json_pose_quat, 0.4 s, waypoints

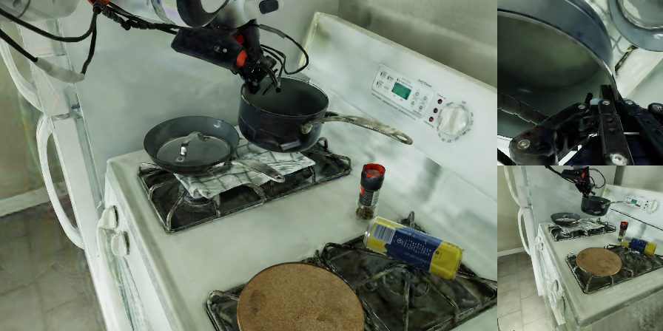R 728 252 215, 36 9 -93, -20 98 2, 4. Camera 216 -362 594, 51 63 -58, 78 -63 0
{"arm": {"position": [0.728, 0.252, 0.215], "rotation": [0.185, -0.098, 0.977, 0.029], "gripper": 0.004}}

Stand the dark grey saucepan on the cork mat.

{"arm": {"position": [0.616, 0.108, 0.214], "rotation": [0.209, -0.110, 0.971, 0.027], "gripper": 0.000}}
